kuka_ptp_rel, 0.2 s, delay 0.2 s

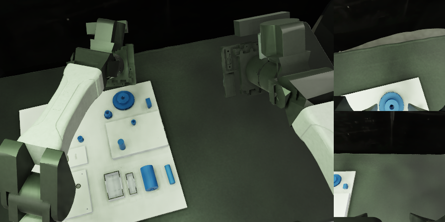R joints -1 73 72 -41 -1 0, 340 -254 227, 75 0 -66, -1 -100 -1, 74. L joints -27 131 118 -41 -8 -14, 499 7 92, 58 -15 -80, -20 -98 3, 53. Camera -2 -2 819, 46 -11 -88, -25 -97 -1

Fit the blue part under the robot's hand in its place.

L: PTP_REL {A1 0.03, A2 0.25, A3 0.31, A4 -0.25, A5 0.10, A6 -0.03}
L: GRIP(52.1)
